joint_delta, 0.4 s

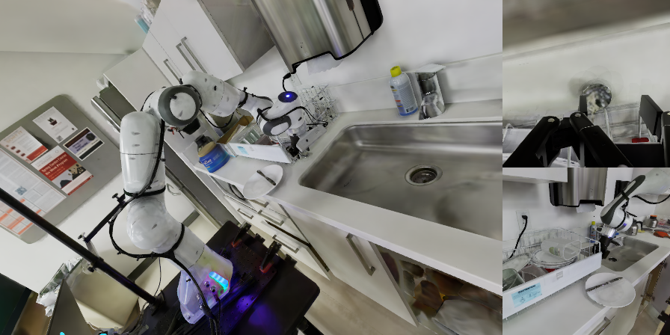R joints -6 38 11 -108 36 147 -106, 638 110 42, 7 42 -90, -97 23 3, 56. Camera 82 -744 615, 31 85 -43, 66 -51 -55

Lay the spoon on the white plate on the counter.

R508544506534506528496501
